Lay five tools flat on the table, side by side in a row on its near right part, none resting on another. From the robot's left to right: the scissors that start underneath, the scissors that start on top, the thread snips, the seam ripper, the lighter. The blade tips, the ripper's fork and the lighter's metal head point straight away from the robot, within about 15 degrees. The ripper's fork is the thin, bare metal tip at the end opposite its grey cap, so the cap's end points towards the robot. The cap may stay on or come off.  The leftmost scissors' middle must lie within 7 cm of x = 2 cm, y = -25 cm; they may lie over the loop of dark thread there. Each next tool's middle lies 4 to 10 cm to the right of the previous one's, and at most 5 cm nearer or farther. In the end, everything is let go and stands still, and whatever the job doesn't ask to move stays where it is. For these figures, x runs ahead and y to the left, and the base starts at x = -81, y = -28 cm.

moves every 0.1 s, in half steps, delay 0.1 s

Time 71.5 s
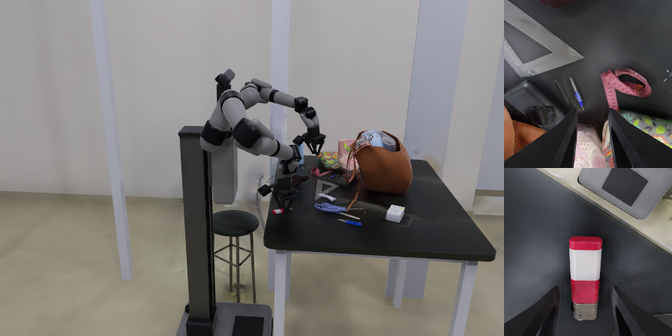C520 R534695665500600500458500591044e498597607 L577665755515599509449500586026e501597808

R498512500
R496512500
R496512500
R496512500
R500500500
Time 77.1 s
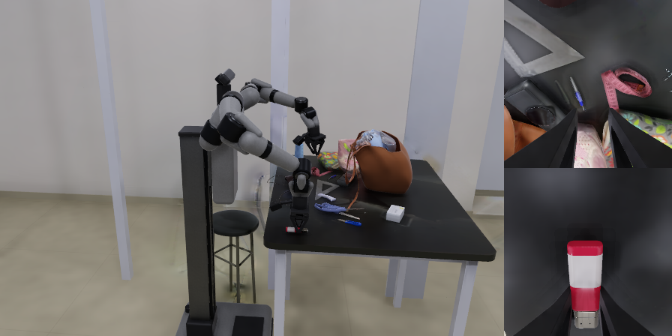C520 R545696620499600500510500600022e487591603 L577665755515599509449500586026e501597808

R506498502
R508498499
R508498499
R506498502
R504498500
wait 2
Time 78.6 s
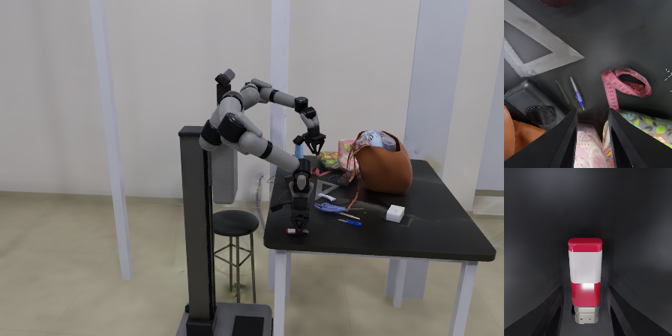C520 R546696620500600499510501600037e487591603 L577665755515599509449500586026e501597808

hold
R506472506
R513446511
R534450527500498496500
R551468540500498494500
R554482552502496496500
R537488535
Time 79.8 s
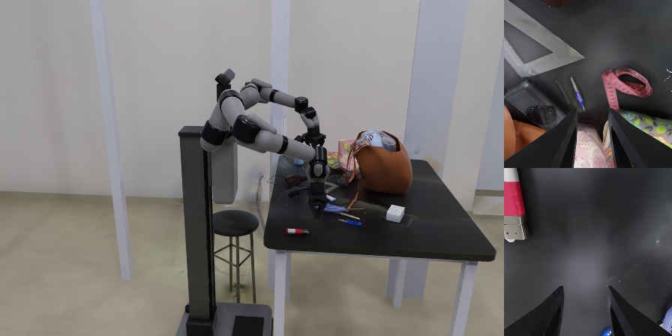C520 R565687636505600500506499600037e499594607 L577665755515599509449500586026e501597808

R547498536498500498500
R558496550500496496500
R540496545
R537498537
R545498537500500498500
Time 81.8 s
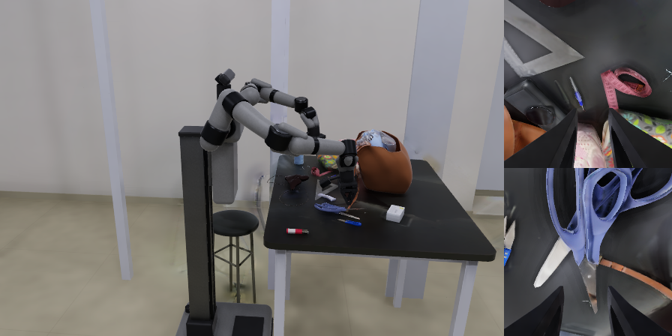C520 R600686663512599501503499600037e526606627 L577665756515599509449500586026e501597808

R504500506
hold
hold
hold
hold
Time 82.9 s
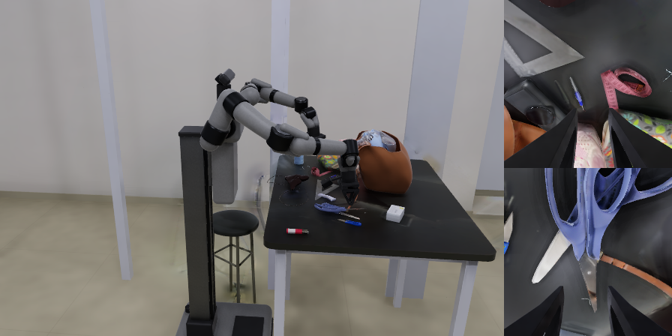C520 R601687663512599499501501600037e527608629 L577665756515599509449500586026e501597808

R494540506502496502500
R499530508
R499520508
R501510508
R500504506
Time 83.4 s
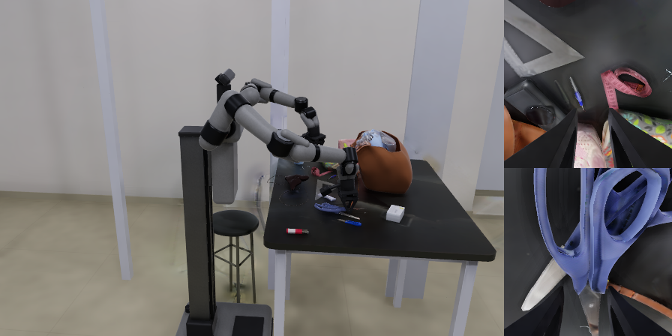C520 R600695663511599499499502600037e528613630 L577665756515599509449500586026e501597808

R500500506504500498463
R502498506504500498463
R500498506502500500478
R502498502502502500480
R502498502502502500480
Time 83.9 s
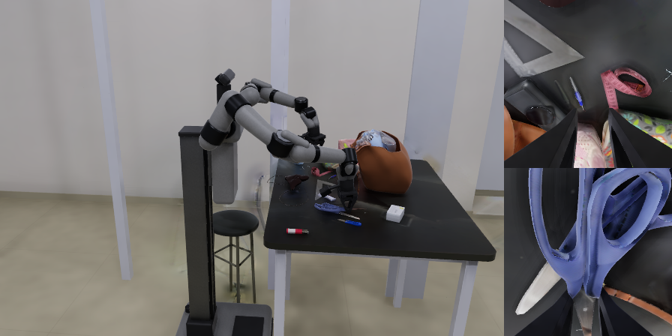C520 R600696664512599500498501600021e528612629 L577665756515599509449500586026e501597808

R502498500502502500480
R502482500
R500464502
R500440500
R502422498
R502448498
R500482496
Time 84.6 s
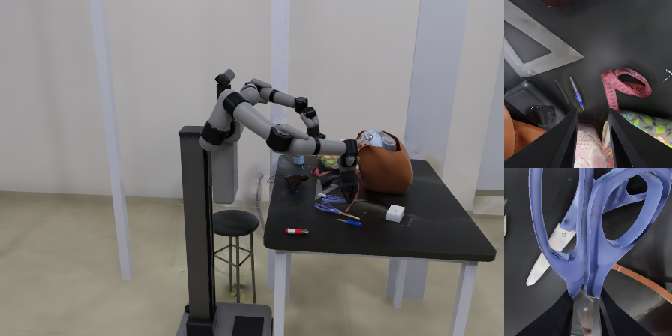C520 R602683664513599501500498600020e527607628 L577665756515599509449500586026e501597808

R494502498
R492504499
R494500498
R494500498
hold
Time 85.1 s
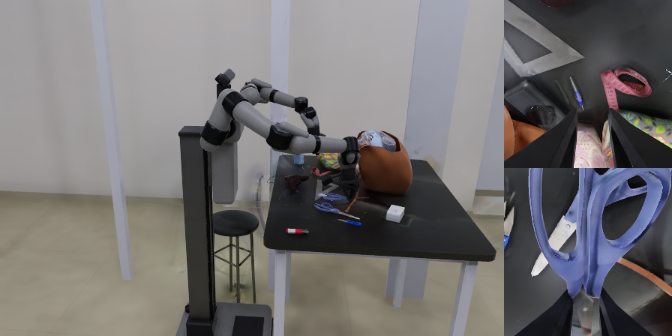C520 R601684664513599501500499600020e526606627 L577665756515599509449500586026e501597808

hold
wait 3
R474500498
R450500498498502500490
R437498489498506498490
R441490486500508496490
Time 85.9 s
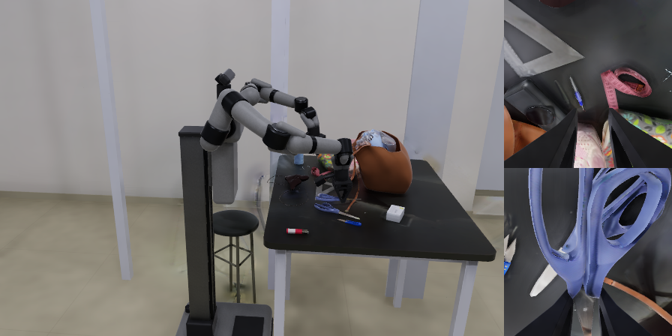C520 R592685665511599501499499600020e523604623 L577665756515599509449500586026e501597808

R447490486500508498490
R443494486498508498490
R439494491498508498490
R443494490500506498490
R445496488500508496490
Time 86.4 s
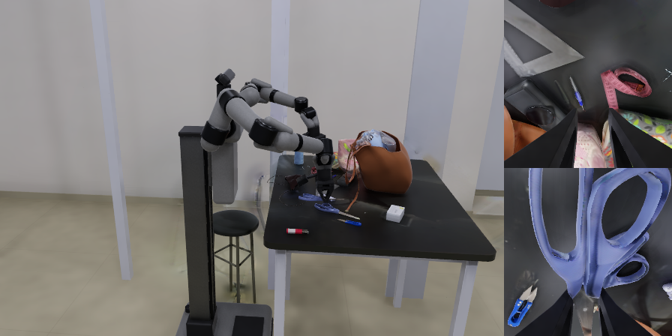C520 R573685664511599500503500600020e510598613 L577665756515599509449500586026e501597808

R441500490500508496490
R443502492
R453510492500506498490
R461516493500506496490
R466520497
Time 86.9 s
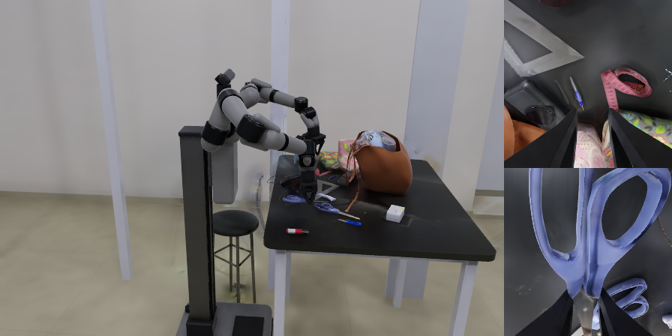C520 R558687662511599498508501600020e501594608 L577665756515599509449500586026e501597808

R472516498500504498490
R486508499
R500512498
R506516498
R502520502
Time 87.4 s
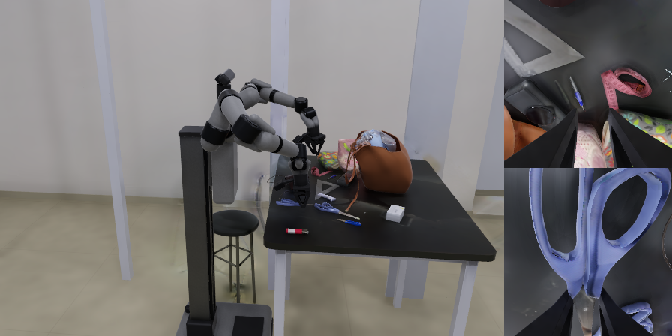C520 R554691661511599497510501600020e498594607 L577665756515599509449500586026e501597808

R504516502
R506512504
R506512504
R506512502
R506512502
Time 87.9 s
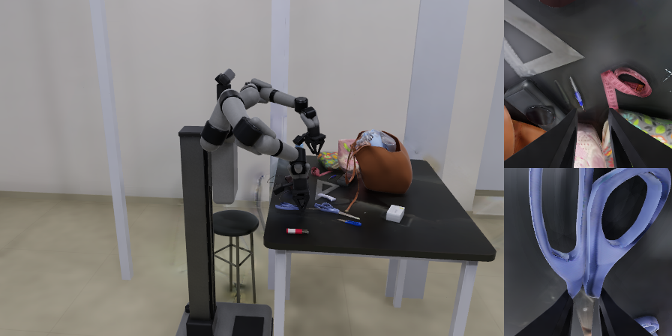C520 R553694661511599497510502599020e499596607 L577665756515599509449500586026e501597808

R506508504
R506504504
R506500504
R506500502
R506500502
R506500502
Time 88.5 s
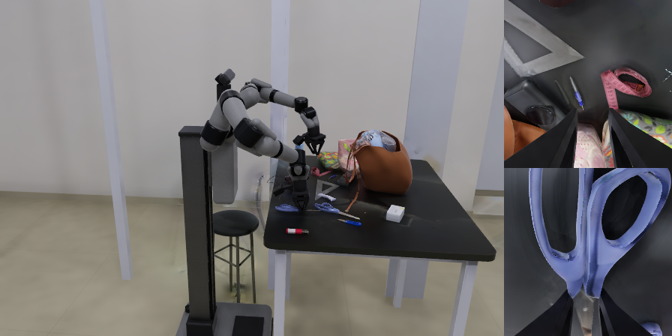C520 R553696661511599498510501600020e499597607 L577665756515599509449500586026e501597808

R504500502
hold
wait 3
R500498500500502500517
R502498500500502500517
R500498500500500500514
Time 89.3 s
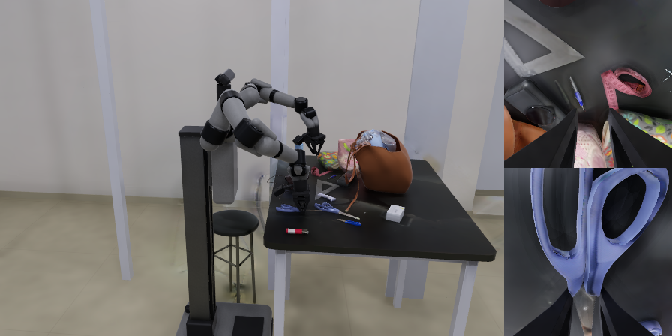C520 R554696661512599498511501599028e499597607 L577665756515599509449500586026e501597808

hold
hold
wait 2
R504474500500502502500
R508450499500506502500
R538448497500518502500
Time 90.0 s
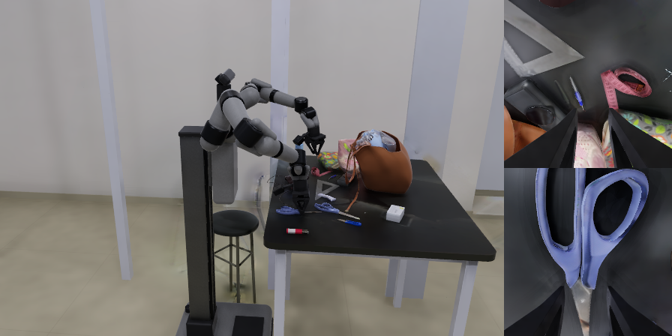C520 R553694662510599499512500599035e500597607 L577665756515599509449500586026e501597808

R564460495500530504500
R546480494498520502500
R544490505500520502500
R556494504502528506500
R550494500502522504500
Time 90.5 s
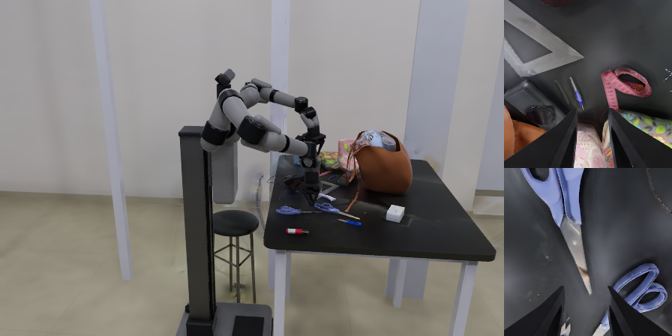C520 R565687661507600498532500595035e503596609 L577665755515599509449500586026e501597808

R544498503502520504500
R552502504502526506500
R548500502502522504500
R537498505502518504500
R536500503502518506500
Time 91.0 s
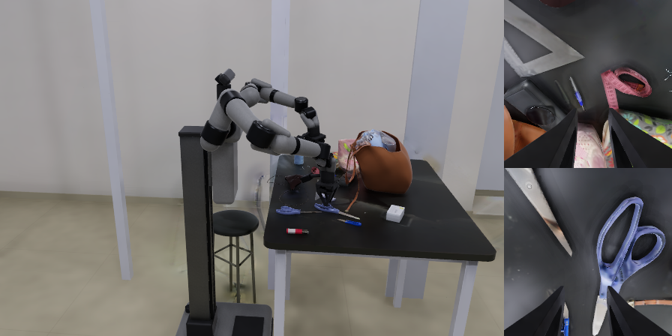C520 R578686661504600499550499587035e510600613 L577665755515599509449500586026e501597808

R538500501502518504500
R530500504502514502500
R516500503500510502500
R514502501500508502500
R514502501500506502500
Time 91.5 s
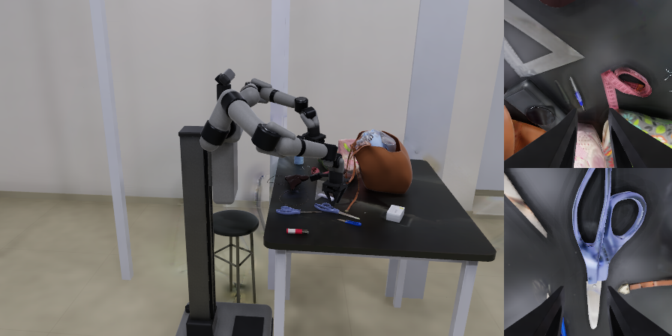C520 R586687662502600500560499580035e515603615 L577665755515599509449500586026e501597808

R514502501500506502500
R512502501502506502500
R512500501502506502500
R512502501500506502500
R510502501
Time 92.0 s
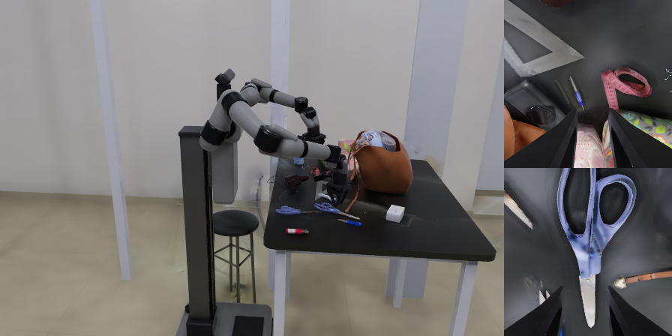C520 R589688661501600501564499577035e517605617 L577665755515599509449500586026e501597808

R506500502
hold
hold
hold
hold
hold
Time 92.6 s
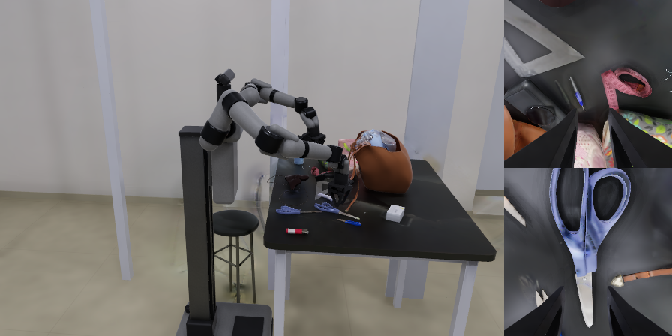C520 R590688662501600501565499576035e517606618 L577665755515599509449500586026e501597808

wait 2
R498504502
R498508502
R498508500500502500500
R500510500
R500512500
R500514500
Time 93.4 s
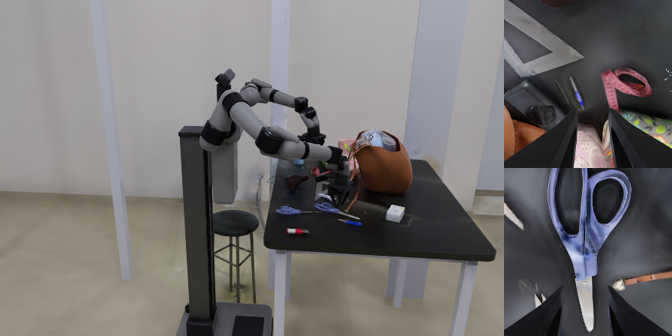C520 R590690662499600501565500576035e518607618 L577665755515599509449500586026e501597808

R502508500
R502510500
R502512500
R502514500
R500510498
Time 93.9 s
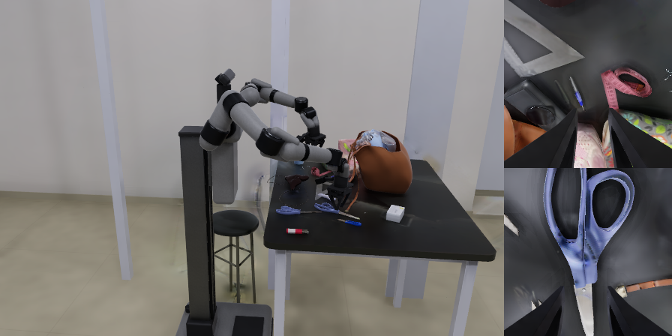C520 R590692662499600501566500576035e518608618 L577665755515599509449500586026e501597808

R502510500
R502512500
R500516500
R500510500
R500510500
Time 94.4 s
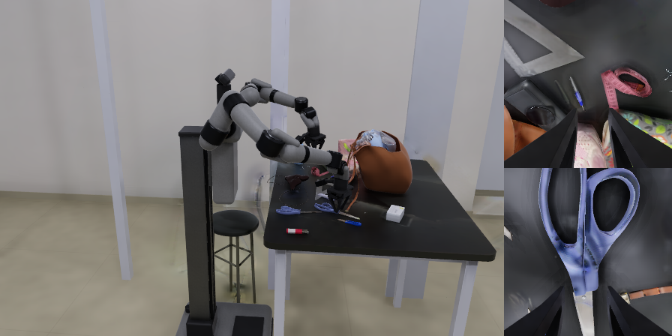C520 R590694662499600501566500576035e518609618 L577665755515599509449500586026e501597808

R502512500
R502514500
R500514500
R500512500
R500512500
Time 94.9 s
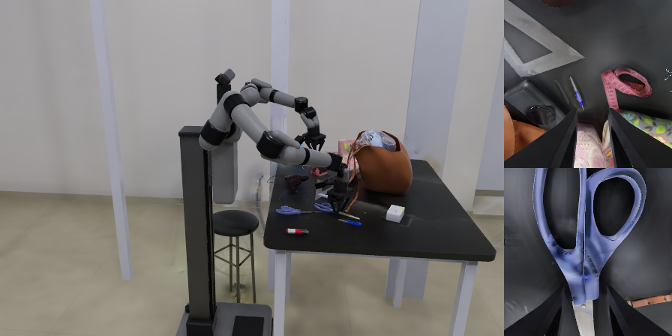C520 R590697662499600501566500575035e519611619 L577665755515599509449500586026e501597808

R500500500
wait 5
R500500500500500500464
R500500500500500500464
R500500500500500500476
R500500500500500500476
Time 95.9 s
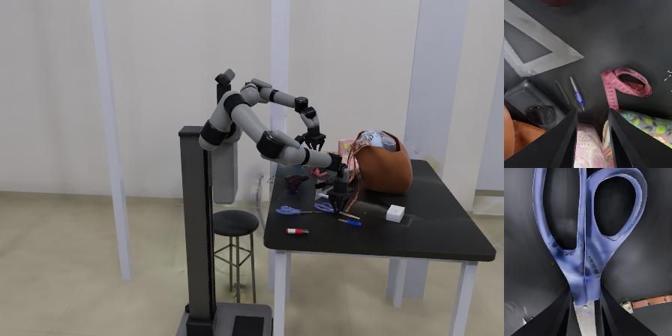C520 R590697662500600501566499576024e518609619 L577665755515599509449500586026e501597808

R500500498500500500476
R500484500
R500466500
R500440500
R504418496
R506442496
R506472496
R500494498
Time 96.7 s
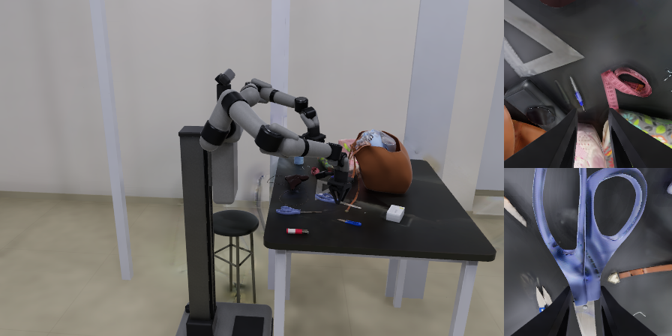C520 R591685662501600501565499576024e517605617 L577665755515599509449500586026e501597808

R498496498
R498496500
R498496500
R500496500
hold
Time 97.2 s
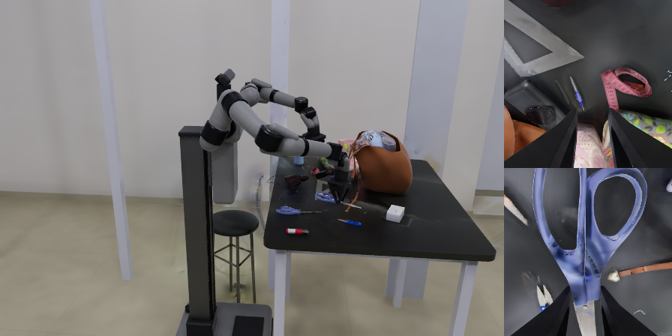C520 R590685662500600501565499576024e517604617 L577665755515599509449500586026e501597808

hold
hold
R481498512500490502490
R462498521500482502490
R442500531500474500490
R442496533500472498490
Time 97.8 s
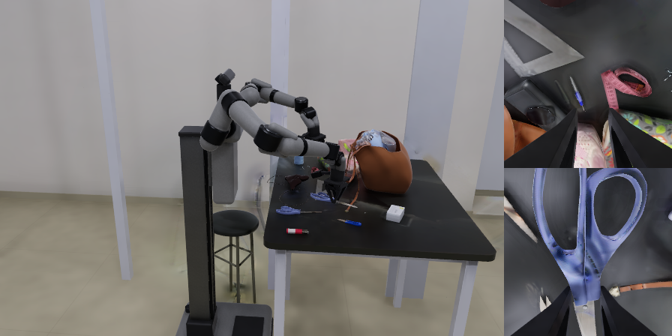C520 R584686666498600501559500581024e516604616 L577665755515599509449500586026e501597808

R462494521500478498490
R464494523500478496490
R452496528500474496490
R456496527502478498490
R460498525502478498490
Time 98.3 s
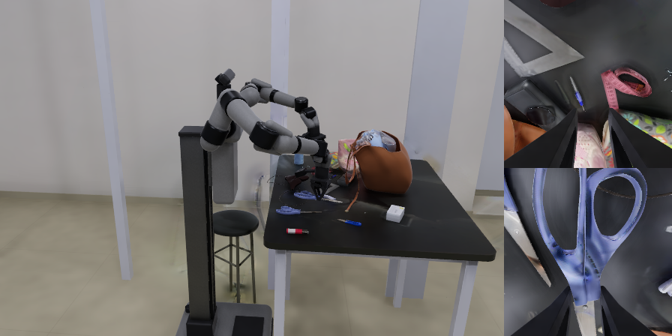C520 R570686673498600500541501591024e512601614 L577665755515599509449500586026e501597808

R450500528500472498490
R456502525500476500490
R466510523502480498490
R473516520502480496490
R466518523502480500490
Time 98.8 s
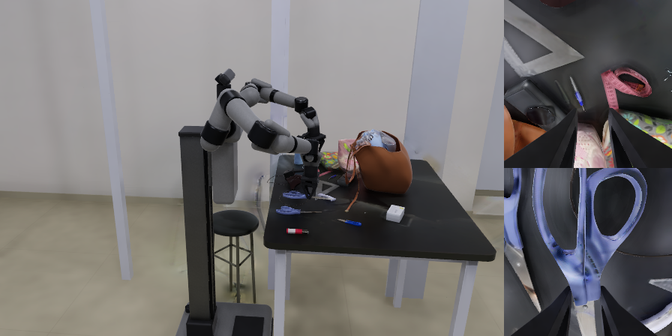C520 R560687678499600499523501597024e511601614 L577665755515599509449500586026e501597808

R473514518502484500490
R487516513502490500490
R495518510502494500490
R496518506
R498516504502496500490
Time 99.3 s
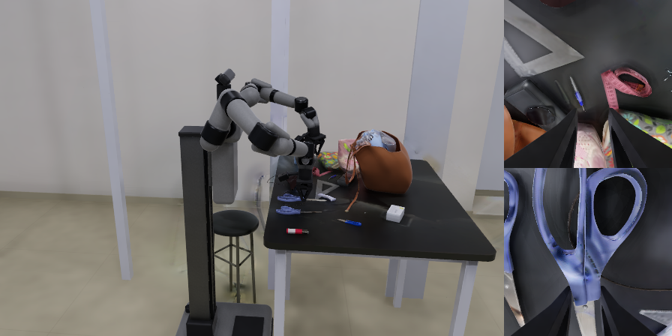C520 R556691681499600499514501599024e512602614 L577665755515599509449500586026e501597808

R498514504
R498514504502496498490
R498514504
R498512504500496500490
R500506504
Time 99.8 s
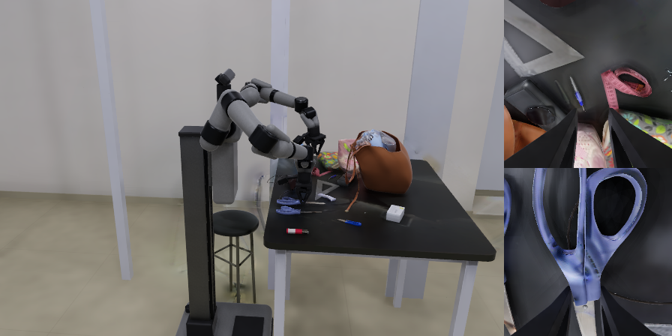C520 R555695681499600500513501599024e512604614 L577665755515599509449500586026e501597808

R500502504
hold
hold
hold
hold
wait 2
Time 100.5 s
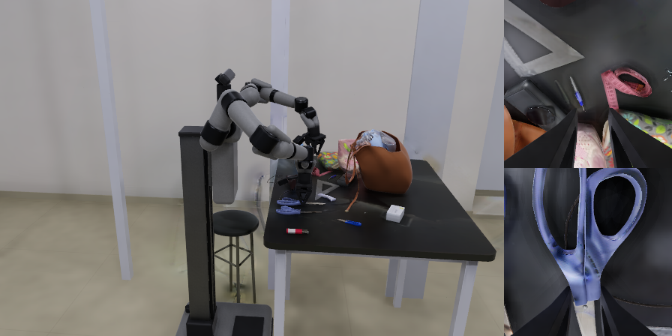C520 R556695681499600499512501599024e513605615 L577665755515599509449500586026e501597808

R500500502502500500514
R500500500502500500514
R500498498500500500513
hold
hold
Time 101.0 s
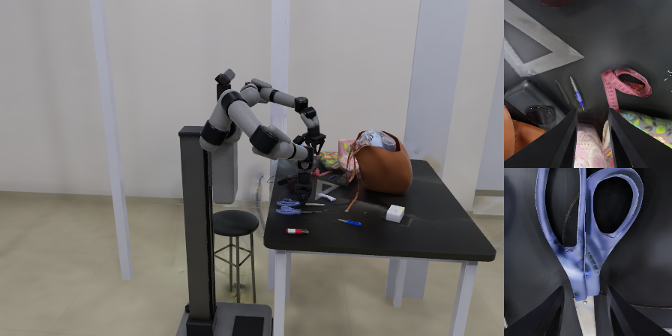C520 R555696682499600500511500599036e513605615 L577665755515599509449500586026e501597808

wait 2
R506474496
R509450491500502500500
R532454471500510500500
R553468454500516502500
R552484446498518504500
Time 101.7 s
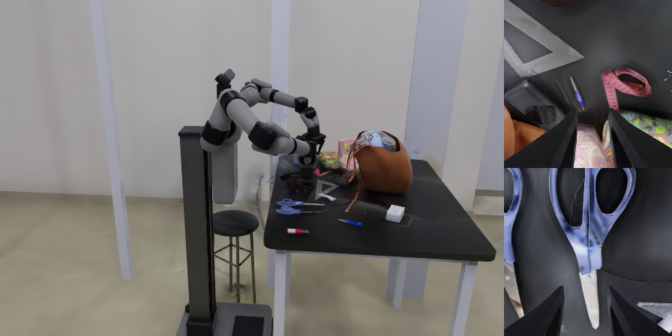C520 R559689679498600501514499599036e512601614 L577665755515599509449500586026e501597808

R548490448500516504500
R548494452502516504500
R550496452500516504500
R547500454500516504500
R549498458502516504500
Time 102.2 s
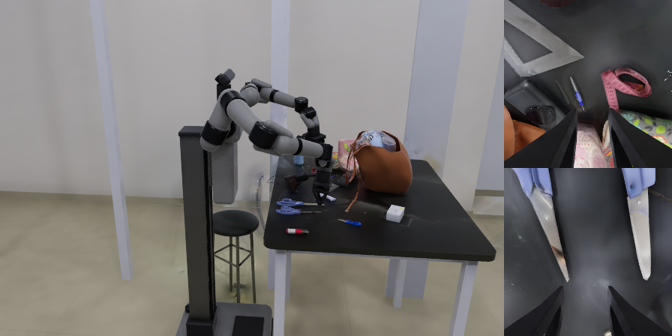C520 R573687664495600502529500596036e513601614 L577665755515599509449500586026e501597808

R547498458502514504500
R547500456502514504500
R547500458502516506500
R547500458502516506500
R545500462502514504500
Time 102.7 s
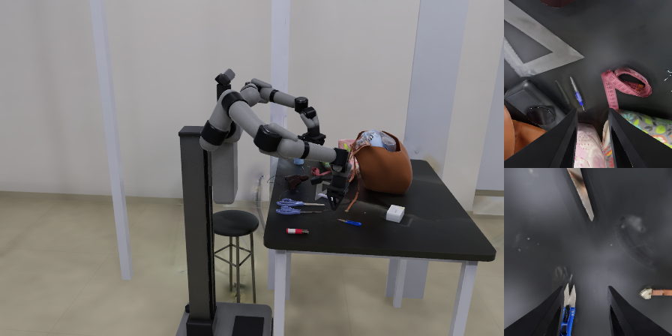C520 R587687650492600504544500590036e517605617 L577665755515599509449500586026e501597808

R540502469502512504500
R534502475502510504500
R527502482502508502500
R519500488
R515502489500502502500
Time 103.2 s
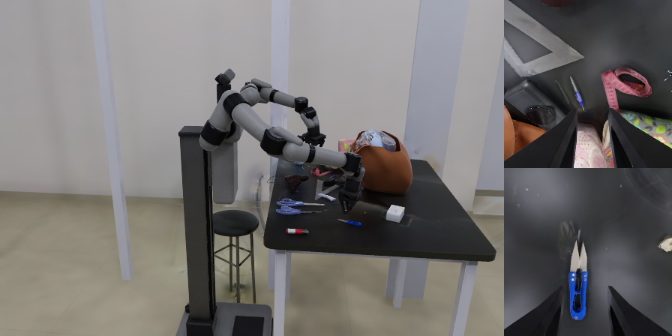C520 R595687644491599507552499586036e522608621 L577665755515599509449500586026e501597808

R513504489500504502500
R511506491
R509504491500502502500
R510502493
R510502495
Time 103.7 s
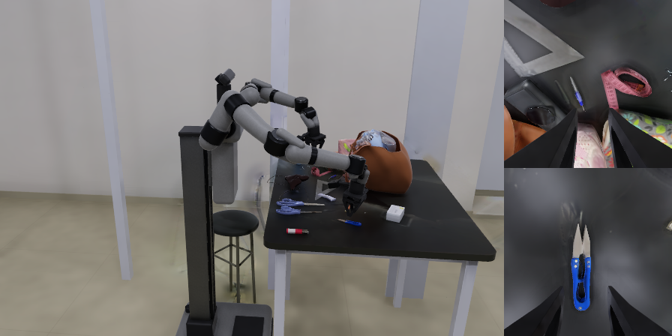C520 R598688641491599508554499584036e525610624 L577665755515599509449500586026e501597808

R508504495500502500500
R508504493
R504502496
hold
hold
